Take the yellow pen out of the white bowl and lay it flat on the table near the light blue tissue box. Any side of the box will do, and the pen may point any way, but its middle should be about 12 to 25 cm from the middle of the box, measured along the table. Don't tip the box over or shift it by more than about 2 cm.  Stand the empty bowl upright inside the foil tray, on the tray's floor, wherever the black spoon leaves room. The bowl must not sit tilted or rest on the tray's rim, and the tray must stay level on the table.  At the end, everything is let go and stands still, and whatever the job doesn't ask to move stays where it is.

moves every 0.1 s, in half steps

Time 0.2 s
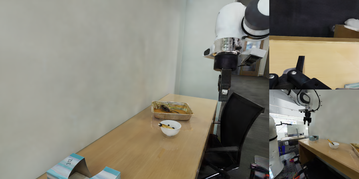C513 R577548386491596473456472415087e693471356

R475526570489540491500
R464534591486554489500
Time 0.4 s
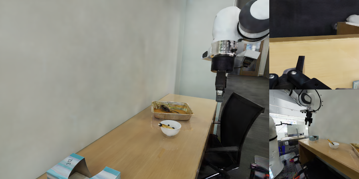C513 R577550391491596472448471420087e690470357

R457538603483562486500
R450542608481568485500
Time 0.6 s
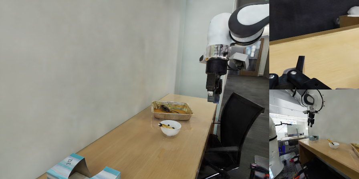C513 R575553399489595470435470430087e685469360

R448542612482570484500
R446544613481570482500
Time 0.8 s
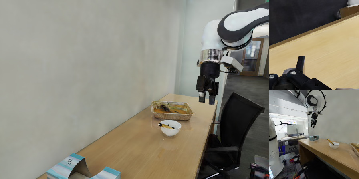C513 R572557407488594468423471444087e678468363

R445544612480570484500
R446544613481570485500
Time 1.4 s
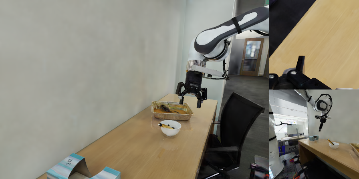C513 R564568431481591464403478494087e660470377

R449552613481572485500
R450556611480570484500
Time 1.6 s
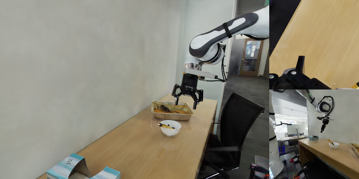C513 R561573439478591463402482512087e655471382

R452558612480570484500
R450562611482570484500
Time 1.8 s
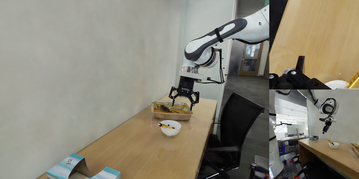C513 R559577446476590463405487530087e650474387

R450564611482572484500
R455560599484566485500
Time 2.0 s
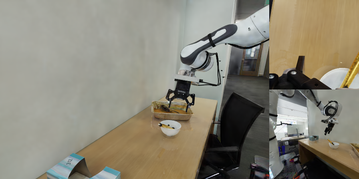C513 R556582454473589464412492546087e645477391

R458554589484558488500
R463546576489542491500
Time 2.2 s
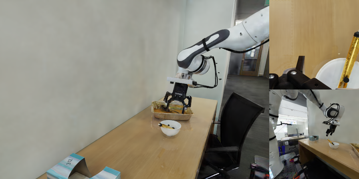C513 R554587460472589464418497558087e641480395

R468540566492530494500
R472528552495520496500
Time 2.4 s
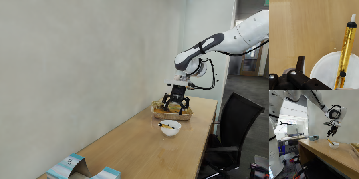C513 R553590464471589465422500563087e638483398

R476520540497512500500
R482508526499508502500
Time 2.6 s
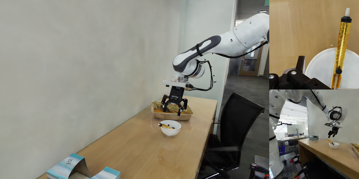C513 R551592466471589465423500564087e636485400

R486500517499506502500
R491496511499506502500
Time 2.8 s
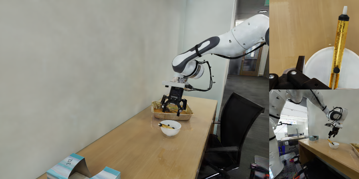C513 R551593467471589465423500564087e636486401

R492494507499506502500
R494494508499506502500
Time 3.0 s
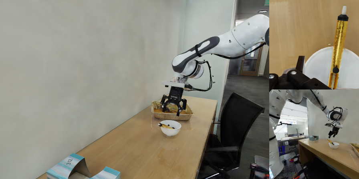C513 R551593467471589465424500565087e636486401

R495494506499506502500
R495496506
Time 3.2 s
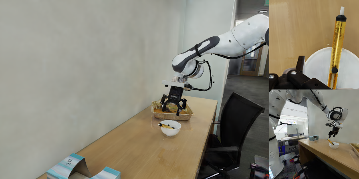C513 R550592467470589465424500565087e636486401

R498498503
hold
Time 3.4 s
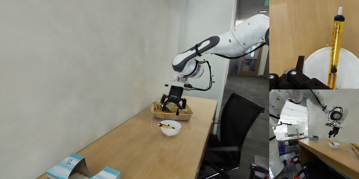C513 R550592468469589465425500566087e636486401

hold
hold
R489514494500502500492
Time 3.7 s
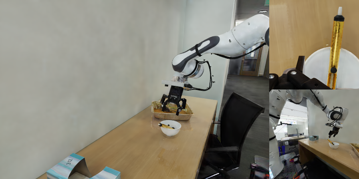C513 R550592468469589465425500567087e636486401

R479524488500504500492
R466544478500508500478
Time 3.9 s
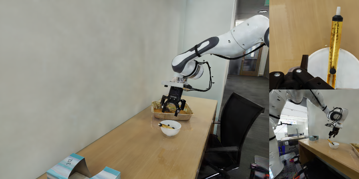C513 R549593468468588466426500568078e635486401

R455558467500510500486
R457560464500506500478
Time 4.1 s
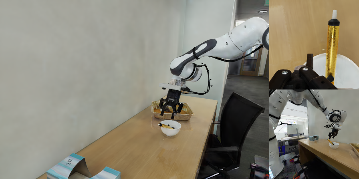C513 R545597466467588467428500570066e633488401

R466558463500504497488
R478544470500502497486
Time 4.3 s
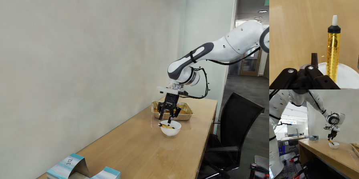C513 R542602464468589467429500570056e631489402

R486534476500500500494
R492520481500500500493
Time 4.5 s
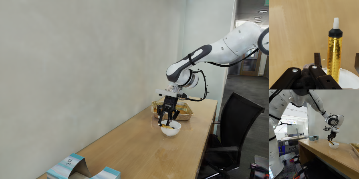C513 R541605463468589467429501571050e629490402

R495514483
R497508485
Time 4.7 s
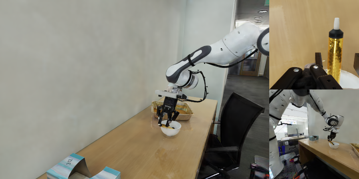C513 R541606462468589467429501571048e629491402

R498504486
R498502486
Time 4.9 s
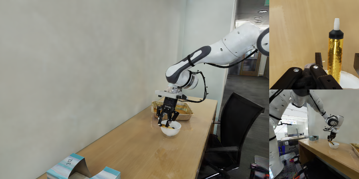C513 R540606462468589467429501571048e629491402

R500502487
R501502488
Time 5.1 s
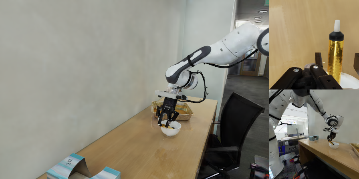C513 R540606462468589467429501571048e629491402

R503500490
R503498492502500501460
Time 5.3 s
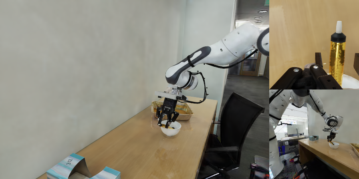C513 R540607461468589467429501571047e629491402

R504494495502500501460
R504492495499500502460
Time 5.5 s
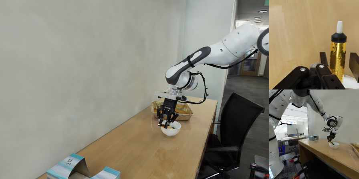C513 R540607461468589467429501571031e629491402

R504492495499498502463
R504492498499498502473
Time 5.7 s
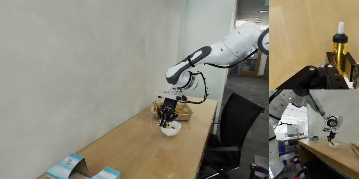C513 R540607461468589467429500571019e629491401

R504494498500498500481
R503496500500498500481
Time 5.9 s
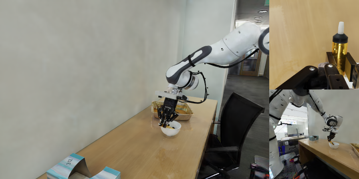C513 R540606461467589467429500571019e629490401

R503498500500498500481
hold
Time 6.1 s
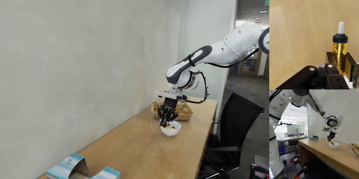C513 R540606461467589467429500571019e629490401

hold
hold
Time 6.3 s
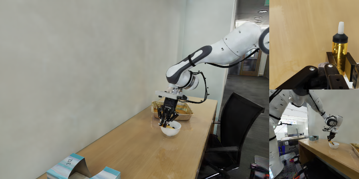C513 R540606461467589467429500571019e629490401

hold
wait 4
R498482499
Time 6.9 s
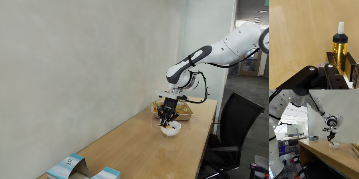C513 R540606460468589467429500570019e629490401

R494464495
R484428485
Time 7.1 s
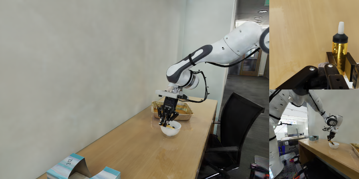C513 R540604460467588466428500570019e630489401

R473400476
R458400457508480499490
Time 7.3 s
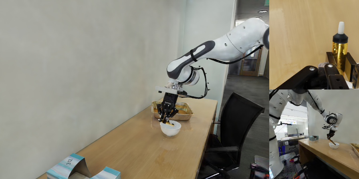C513 R538597458467588466427499568019e632487399

R446414439514460498490
R434446425520446498490
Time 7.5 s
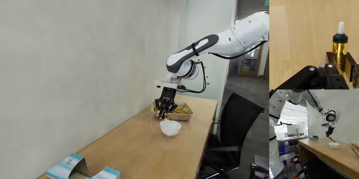C513 R535589453470589466420497560019e633485396

R425474421524436499490
R422500421526432500490
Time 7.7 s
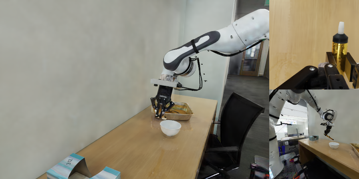C513 R530586445476591466411493546019e631485393

R421514425526432500490
R421526430526432500490
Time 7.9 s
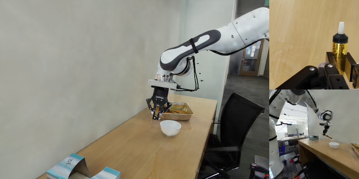C513 R525586438481593468405491529019e629485391

R418532433524430501490
R415534433524430501490
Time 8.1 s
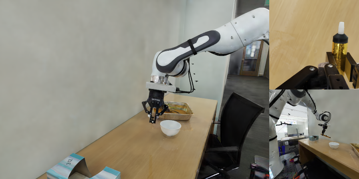C513 R520588431486595471401489511019e626486390

R412534433524430501490
R411534435526430500490
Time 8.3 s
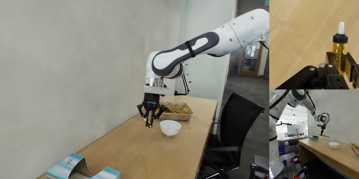C513 R515589425491596474401488492019e623488388

R410534434526430500490
R410538434524430501490
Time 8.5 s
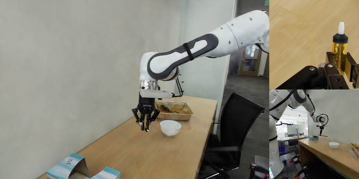C513 R510591419495598479404489473019e619491386

R410544434524430501490
R413554436524430501490
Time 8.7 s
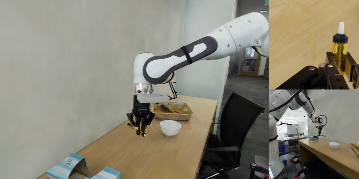C513 R505593412498599484411490456019e616493384

R413562439524430501490
R418576446524430501490
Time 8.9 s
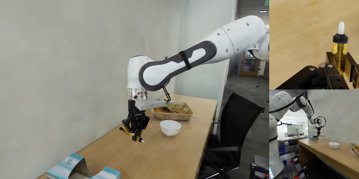C513 R501597407500599489421493440019e612497382

R419588451525430504490
R428602466519444505490
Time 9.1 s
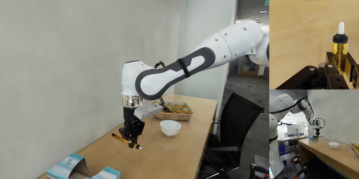C513 R497602402502600494432497427019e608501381

R437610476516458505490
R451608492512476504490
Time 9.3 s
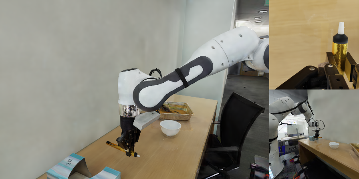C513 R495610399502600497440499420019e605505380

R459602501508486503490
R465584506505494504490
